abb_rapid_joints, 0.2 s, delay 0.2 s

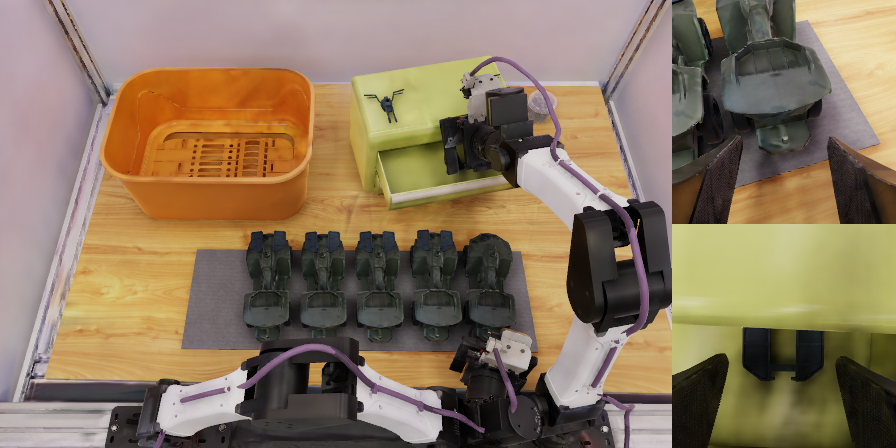R joints 11 104 75 -13 -3 -2, 477 -213 121, 72 18 -67, 24 -97 0, 77. L joints -92 137 87 22 -73 -27, 134 -223 57, 94 -30 -16, -30 -95 -1, 62. Camera -183 21 969, 51 2 -86, 1 -100 -1
T_ROB_R: MoveAbsJ [10.8,103.9,75.3,-12.7,-2.8,-1.9], vmax, fine, tool0;
T_ROB_R: g_MoveTo 77.3;
T_ROB_L: MoveAbsJ [-92.4,137.0,86.8,21.9,-72.7,-26.9], vmax, fine, tool0;
T_ROB_L: g_MoveTo 61.6;

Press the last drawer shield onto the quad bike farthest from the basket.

T_ROB_R: MoveAbsJ [10.6,104.6,75.4,-11.5,-3.1,-1.9], vmax, fine, tool0;
T_ROB_R: g_MoveTo 76.7;
T_ROB_L: MoveAbsJ [-90.8,140.5,88.8,24.5,-72.8,-25.3], vmax, fine, tool0;
T_ROB_L: g_MoveTo 61.2;
